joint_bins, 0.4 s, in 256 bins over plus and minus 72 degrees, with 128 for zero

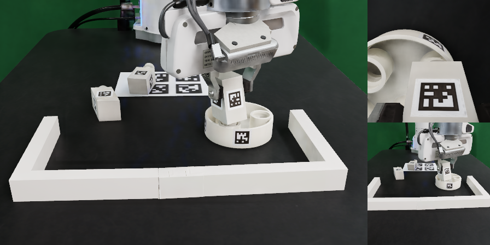R joints -15 29 18 -127 -20 154 -144, 543 44 85, 1 0 -100, 45 -89 0, 34. Camera 1094 -73 305, -89 8 -44, 10 100 -1

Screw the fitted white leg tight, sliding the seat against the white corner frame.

136 133 118 140 140 123 172 0
